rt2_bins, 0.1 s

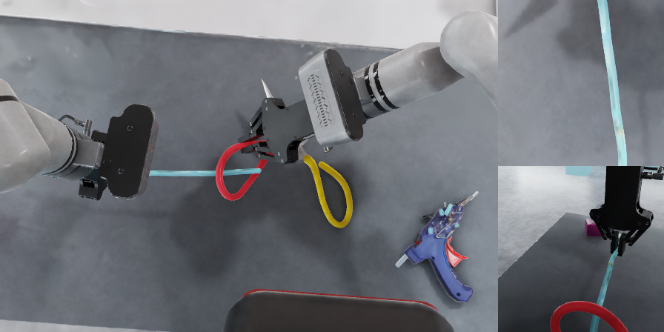R 297 100 105, -22 79 -57, 95 31 5, 10. L 254 292 107, 4 6 -100, -99 14 -3, 7. Camera 143 -3 869, 16 13 -98, 6 -99 -12

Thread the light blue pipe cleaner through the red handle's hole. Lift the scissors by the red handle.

0 128 128 127 128 128 128 255 129 118 128 130 129 129 255
